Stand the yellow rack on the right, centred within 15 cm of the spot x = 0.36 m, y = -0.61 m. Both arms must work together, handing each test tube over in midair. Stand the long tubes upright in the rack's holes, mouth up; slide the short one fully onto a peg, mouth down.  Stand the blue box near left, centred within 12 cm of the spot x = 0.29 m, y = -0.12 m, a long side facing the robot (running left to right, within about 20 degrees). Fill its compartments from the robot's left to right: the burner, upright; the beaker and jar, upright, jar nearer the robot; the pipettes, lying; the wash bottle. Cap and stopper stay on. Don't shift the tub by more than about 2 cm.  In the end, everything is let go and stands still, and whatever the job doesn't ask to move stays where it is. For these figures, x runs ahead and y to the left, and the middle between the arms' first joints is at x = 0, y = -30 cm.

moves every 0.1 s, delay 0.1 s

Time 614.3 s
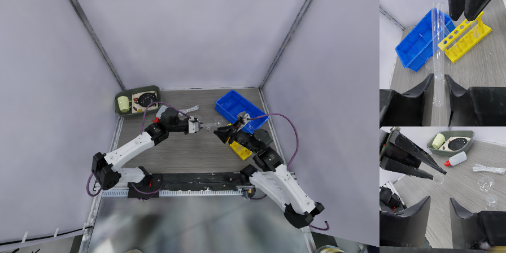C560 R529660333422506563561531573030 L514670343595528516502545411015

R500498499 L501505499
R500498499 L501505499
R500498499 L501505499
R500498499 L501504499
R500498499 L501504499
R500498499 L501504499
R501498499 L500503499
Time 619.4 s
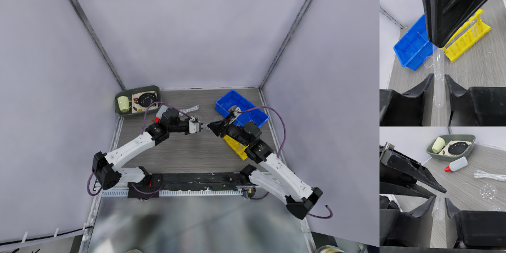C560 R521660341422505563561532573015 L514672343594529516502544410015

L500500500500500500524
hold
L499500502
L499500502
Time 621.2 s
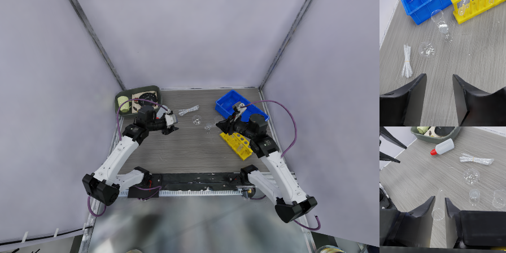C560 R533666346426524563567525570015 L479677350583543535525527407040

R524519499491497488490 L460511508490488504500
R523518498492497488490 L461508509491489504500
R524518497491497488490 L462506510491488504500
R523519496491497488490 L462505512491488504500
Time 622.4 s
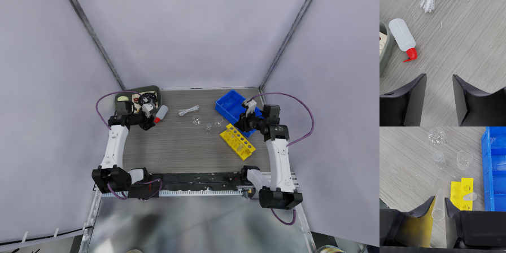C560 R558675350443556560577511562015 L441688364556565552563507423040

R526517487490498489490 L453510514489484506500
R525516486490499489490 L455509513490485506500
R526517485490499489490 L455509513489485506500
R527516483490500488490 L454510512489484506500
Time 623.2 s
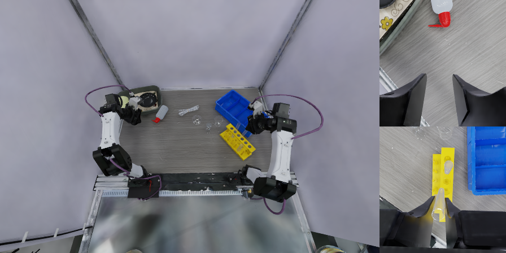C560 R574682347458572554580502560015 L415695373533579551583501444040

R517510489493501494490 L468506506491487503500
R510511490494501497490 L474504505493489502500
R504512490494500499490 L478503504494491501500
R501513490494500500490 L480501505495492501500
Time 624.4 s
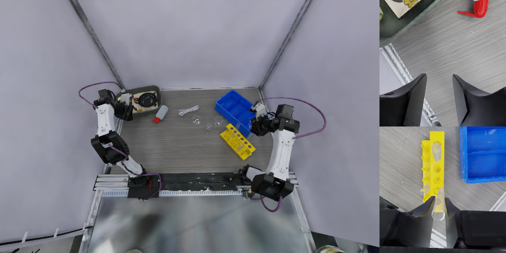C560 R581685345464577553581498558015 L399699379521586547591500459040

R498512491494500502490 L494499500498497500500
R498512491494500502490 L495499499498497500500
R497512491494500502490 L495499499498497500500
R497511491494501502490 L496499500498497500500
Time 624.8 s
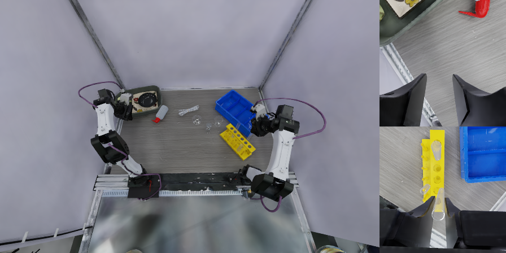C560 R581686345464577552581498558015 L399699379521586547592500460040

R497508492495501501490 L497500500
R498505495497501501490
R499502497
hold
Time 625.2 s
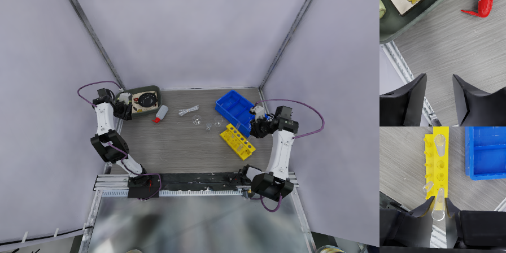C560 R580688343464579549581501558015 L398699379520587546592499462040

hold
hold
hold
hold
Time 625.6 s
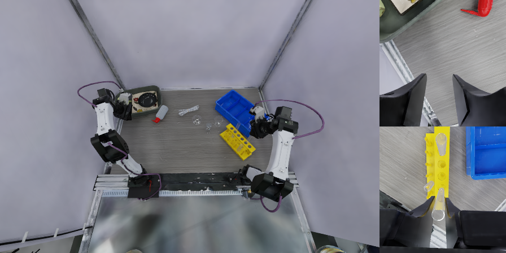C560 R580688343463579549581502558015 L398699379520587546593499462040

hold
R499505503501499500490
R499510506
R499509506502499499490
R501508508503500499490
R501507508504499498490
R501509507503499498490
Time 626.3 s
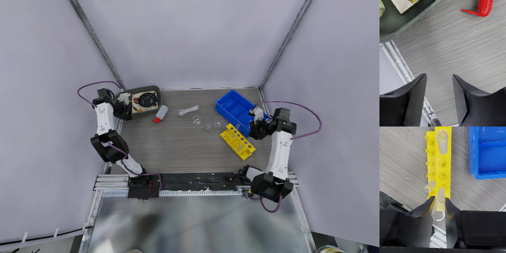C560 R580691342463579548582503557015 L398699379520587546593499462040

R501509505
R501509504
R501510504501499499490
R500508503
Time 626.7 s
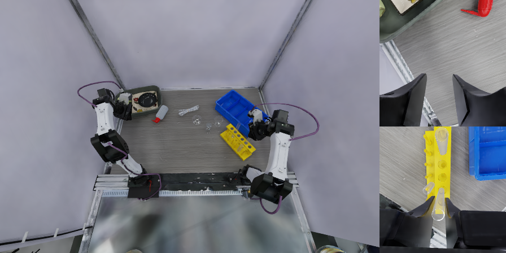C560 R580695342463579548582503557015 L398699379520587546593499462040

R500504503
R500501504
R500499504
R500499504
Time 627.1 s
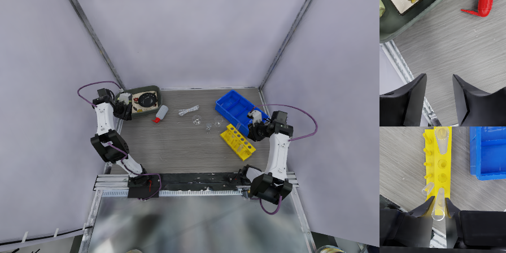C560 R580696342463580548582503557015 L398699379520587546593499462040

R500499504
R500500504
R500499504
R501499504
R501499503
R501499502
hold
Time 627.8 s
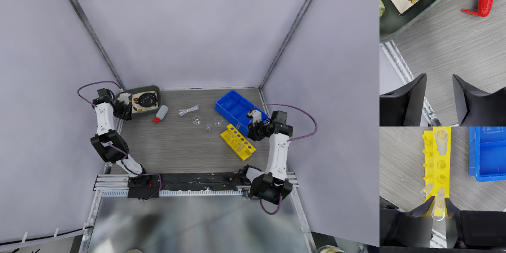C560 R580696343464579549581502558015 L398699379520587546593499462040

hold
hold
R503507505503500500490
R506515509507500500490
R505523507506500500490
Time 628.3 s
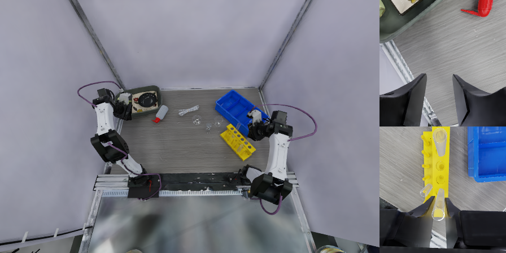C560 R580697343464579550581501558015 L398699379520587546593499462040

R503523505506500501490
R502517505505500501490
R501514504505500501490
R501510504504499502490
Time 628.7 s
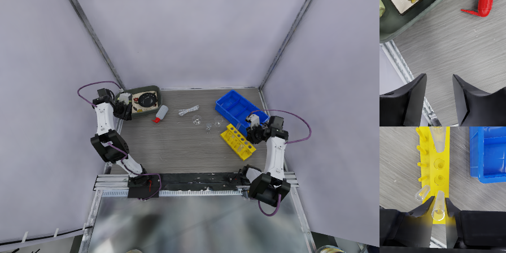C560 R581706343464579551582500558015 L398699379520587546593499462040

R500508503503499502490
R499506502503499502490
R498506502502499502490
R498507501
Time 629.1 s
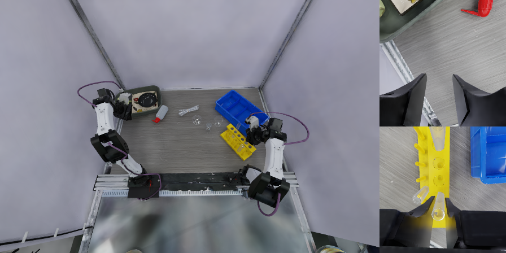C560 R581709343464578551582500558015 L398699379520587546593499462040

R498507500501500503490
R498506500
R498506500
R499503501
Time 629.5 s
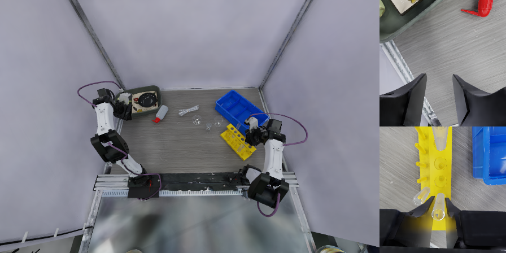C560 R580711342464578551581500558015 L398699379520587546593499462040

R499503501
R500503501
R499503501
R499503501
R499503501
R499503501
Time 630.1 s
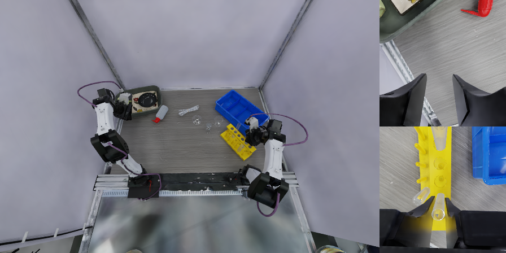C560 R581711342463577552582500558015 L398699379520587546593499462040

R499503501500499501521
R499503501500499501521
R499503500500499501520
hold
R499497500
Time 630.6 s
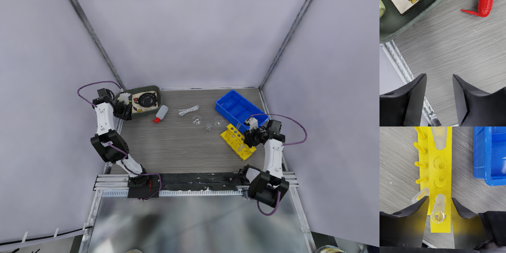C560 R581712342463577551582501558035 L398699379519587546593499462040

R499497500
R499497500
R501481486497501502500
R502465472493502504500
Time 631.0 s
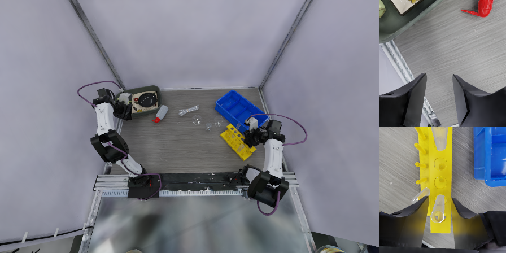C560 R580712342462577551581501558035 L398699379519587546593499462040

R515444478496510503500
R522432490500516501500
R518448503501521501500
R512466512500524503500
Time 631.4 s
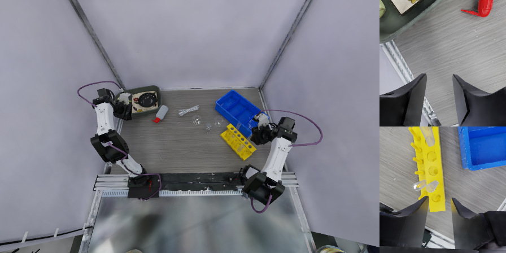C560 R588696341469576558588499548035 L398699379519587546593499462040

R505489517498528505500
R506499524498531504500
R509503532500534502500
R511507535500537501500
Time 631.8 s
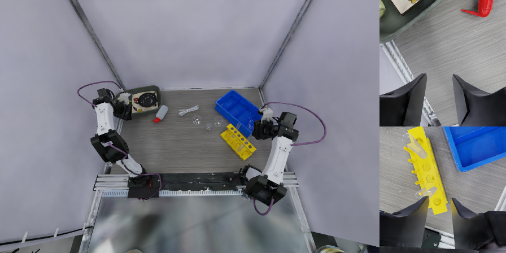C560 R587691345477575562595504530035 L398699379519587546593499462040

R512509538500539500500
R513507542500540499500
R514506546500541497500
R515505548499542495500
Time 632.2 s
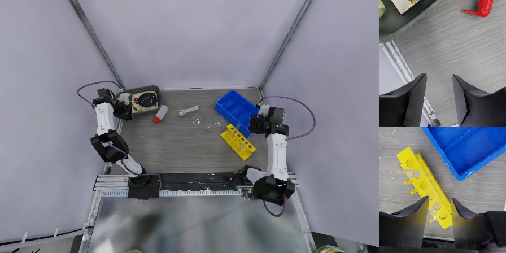C560 R586695355492577563600506505035 L398699379519587546593499462040

R514496551501539493500
R514484555504535492500
R514476555507531491500
R512479553507530492500
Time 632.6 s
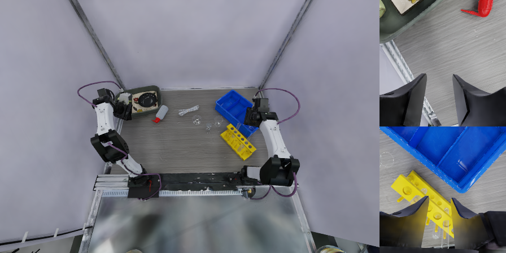C560 R586700369511582555597502478035 L398699379519587546593499462040

R509485551506530493500
R508489542505527493500
R507494540505528494500
R507497536505530495500
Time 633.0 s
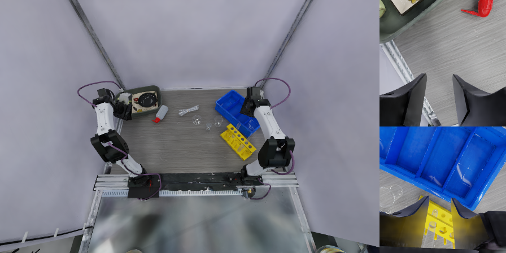C560 R585698384525581553591500458035 L398699379519587546593499462040

R508496527504525495500
R507499524504525495500
R508500519504523495500
R507499520504523495500
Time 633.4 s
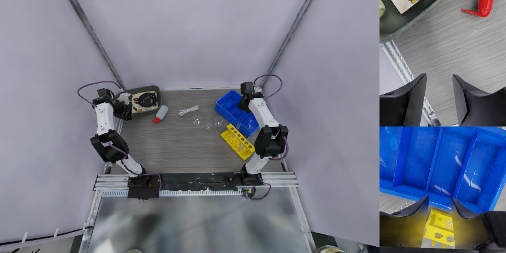C560 R585701394534581548581500442035 L398699379519587546593499462040

R507498516504518495500
R507497512503515494500
R507495509503513494500
R506493510503511494500
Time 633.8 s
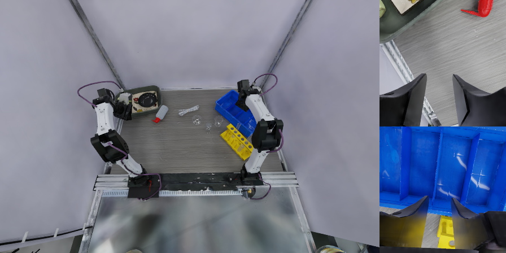C560 R585704399539581544573502432035 L398699379519587546593499462040

R505494510503510493500
R506496508502509493500
R506496508502508493500
R506495508502508493500
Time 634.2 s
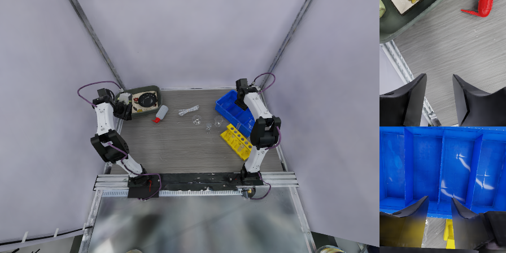C560 R585705402541581543570503428035 L398699379519587546593499462040

R506494507502507493500
R506492505502507493500
R507491502502506493500
R507490501502505492500
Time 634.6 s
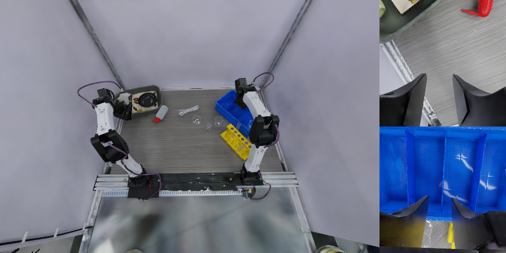C560 R584706404541581542568504427035 L398699379519587546593499462040

R507490500502505492500
R507490500502505492500
R507491500501504493500
R508494500501503494500
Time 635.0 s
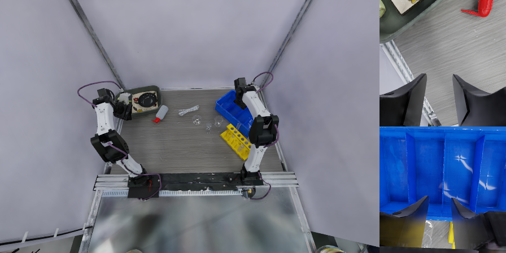C560 R584705404544580542567503425035 L398699379519587546593499462040

R508497499500503495500
R506500499500502497500
R503501499
hold
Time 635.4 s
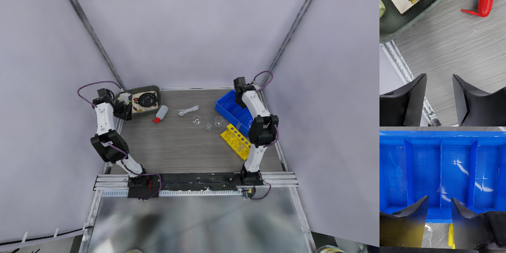C560 R586704404548577541565500424035 L398699379519587546593499462040

hold
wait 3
R502512510503499501500
R505522519506499501500
R507537519505500501500
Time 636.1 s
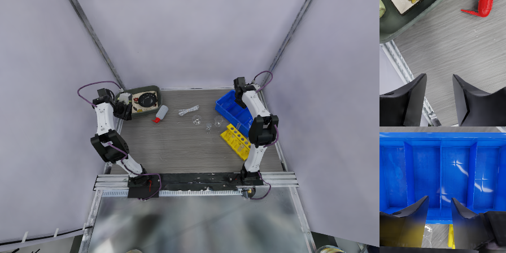C560 R586704405549576542564501424035 L398699379519587546593499462040

R508547516
R509547512
R510540510501499501500
R508530509
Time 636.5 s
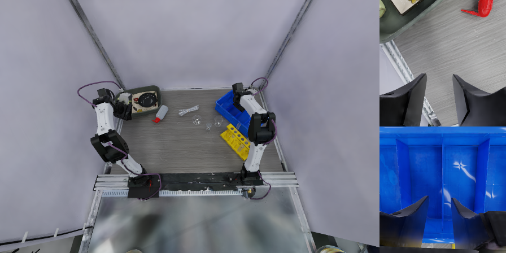C560 R588717407549576542564501423035 L398699379519587546593499462040

R506524509501498501500
R505522505
R504520504
R504516502
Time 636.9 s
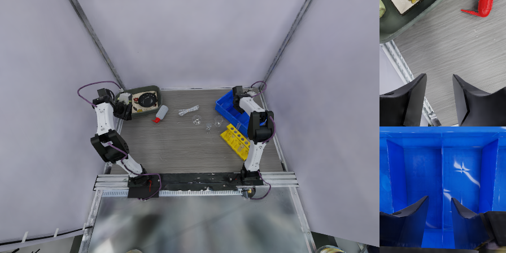C560 R589724408550576542564501423035 L398699379519587546593499462040

R503514501
R503513501499499502500
R503515499
R503516499
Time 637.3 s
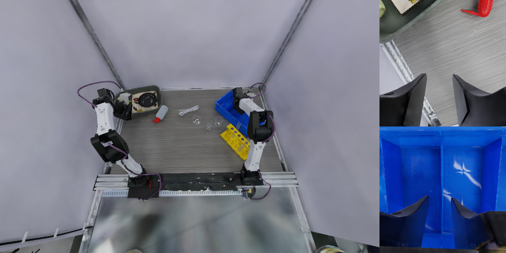C560 R590727409550576542564501423035 L398699379519587546593499462040

R503516499498499502500
R503513499
R502511499
R502508499
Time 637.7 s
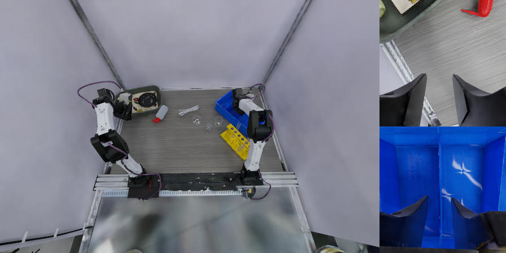C560 R590729408550576541563499423035 L398699379519587546593499462040

R501506499
R502506499
R501506499
R500504499
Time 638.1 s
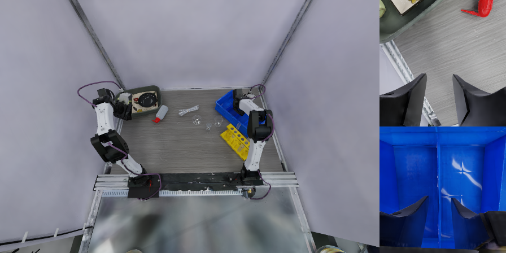C560 R591730408550577541564500423035 L398699379519587546593499462040

R498502500
R498500501
R499500500
R499499500
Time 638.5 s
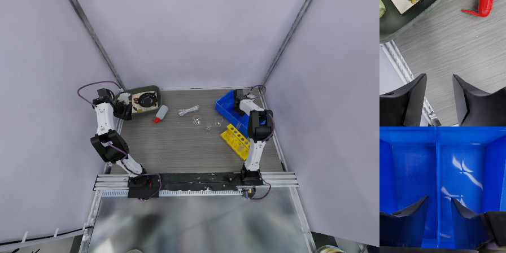C560 R591731408548577541564500423035 L398699379519587546593499462040

hold
R500499500500500499465
R500499500500500499465
R500499500500500499477
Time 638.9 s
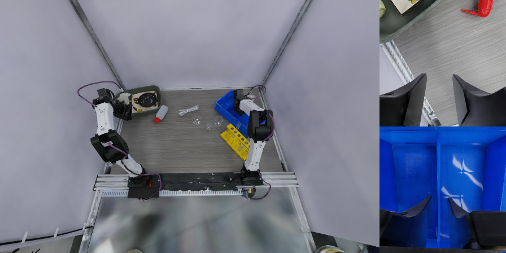C560 R591731408548577541564500424013 L398699379519587546593499462040

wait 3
R497486492496500499499
R492472486491500499499
R486450490491497499499
R482430497493494499499
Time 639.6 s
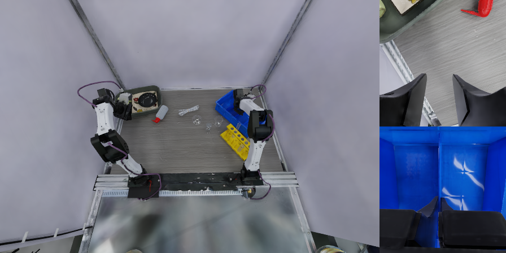C560 R590730407548579538564498423002 L398699379519587546593499462040

R476419508498489499499
R472414515501486500499
R466418518503482500499
R460424518504479500499
